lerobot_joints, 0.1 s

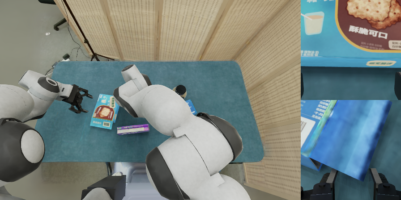R joints 30 42 -3 -96 -5 104 124, 480 -36 43, -43 -37 -82, -65 76 0, 28. L joints 10 29 12 -114 -39 118 102, 522 353 73, -9 -53 -84, -99 16 0, 85. Camera 239 -21 859, 37 0 -93, 0 -100 0
{"right_j1.pos": 30.2, "right_j2.pos": 42.1, "right_j3.pos": -3.4, "right_j4.pos": -95.7, "right_j5.pos": -5.5, "right_j6.pos": 103.8, "right_j7.pos": 124.3, "right_grip.pos": 33, "left_j1.pos": 9.8, "left_j2.pos": 29.3, "left_j3.pos": 12.0, "left_j4.pos": -114.4, "left_j5.pos": -38.7, "left_j6.pos": 118.4, "left_j7.pos": 101.7, "left_grip.pos": 100}

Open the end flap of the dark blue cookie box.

{"right_j1.pos": 30.9, "right_j2.pos": 38.4, "right_j3.pos": -3.1, "right_j4.pos": -99.2, "right_j5.pos": -4.5, "right_j6.pos": 103.1, "right_j7.pos": 126.1, "right_grip.pos": 33, "left_j1.pos": 9.5, "left_j2.pos": 28.3, "left_j3.pos": 12.2, "left_j4.pos": -115.5, "left_j5.pos": -38.6, "left_j6.pos": 119.0, "left_j7.pos": 101.5, "left_grip.pos": 100}
